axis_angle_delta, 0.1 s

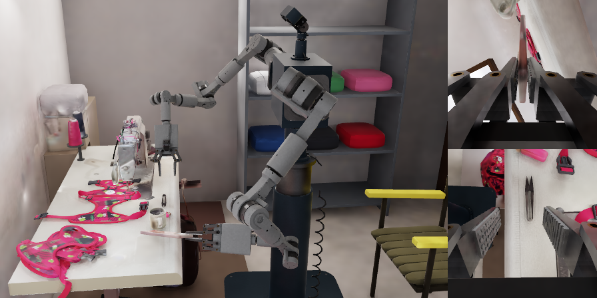R 497 -87 98, -3 50 -87, 100 6 0, 50. L 393 328 50, 98 -17 -1, 7 44 -90, 10. Base. Camera 335 1683 846, -4 -94 -34, -100 4 0

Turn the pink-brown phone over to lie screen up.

right position: 0.0 0.0 0.0; rotation: 0.29 0.49 0.82 0.1; gripper: 5.0
left position: 0.2 0.0 0.9; rotation: 0.98 -0.16 0.06 8.2; gripper: 0.0
